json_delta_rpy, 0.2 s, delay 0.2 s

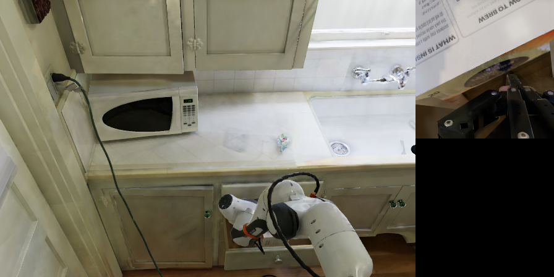R 563 -230 -339, -18 -40 -90, -56 80 -24, 0. Camera 25 421 1064, 59 -42 -69, -58 -81 0

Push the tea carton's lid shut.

{"arm": {"position": {"x": 4.8, "y": 14.1, "z": 22.3}, "rotation": {"roll": 0.2, "pitch": -0.3, "yaw": -0.5}}}
